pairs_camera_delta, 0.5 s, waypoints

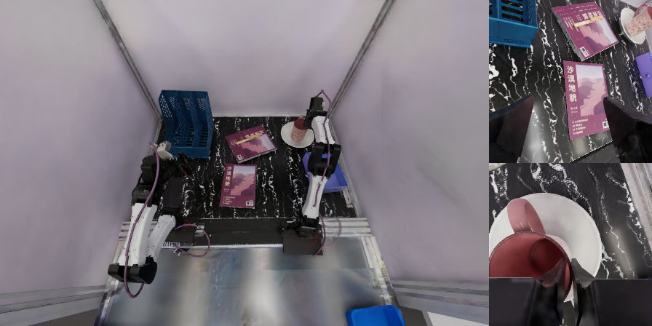R 378 -218 1105, 26 -15 95, 92 33 -20, 7. L -248 6 845, 39 -52 76, 85 -12 -51, 86. Camera 975, 1 -50 -86

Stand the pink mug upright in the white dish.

R: position x=-2 y=+5 z=+11 rotation rx=+0.9 ry=-0.6 rz=-0.2 grip=-7 | L: position x=+0 y=+0 z=+0
